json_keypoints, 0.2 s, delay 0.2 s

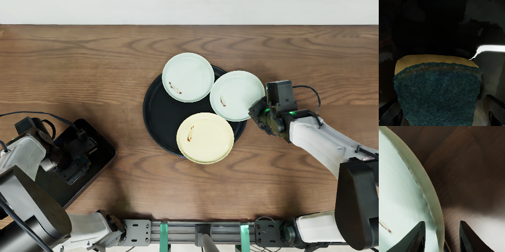R 366 -179 47, 46 12 -88, -64 -65 -41, 29. L 189 396 26, -2 -1 -100, -66 -75 2, 67. Camera 64 36 787, 33 1 -94, 1 -100 0
{"right": {"points": [311.8, -193.2, 152.5, 382.0, -163.5, 56.6, 350.9, -195.2, 36.4]}, "left": {"points": [191.7, 397.7, 145.7, 160.6, 363.5, 26.8, 217.7, 429.1, 24.8]}}

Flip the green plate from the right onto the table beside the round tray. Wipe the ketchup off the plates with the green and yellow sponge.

{"right": {"points": [311.0, -193.3, 151.9, 372.8, -172.9, 50.6, 360.2, -186.0, 42.2]}, "left": {"points": [191.8, 397.3, 145.8, 173.6, 376.8, 26.4, 205.9, 414.2, 25.3]}}
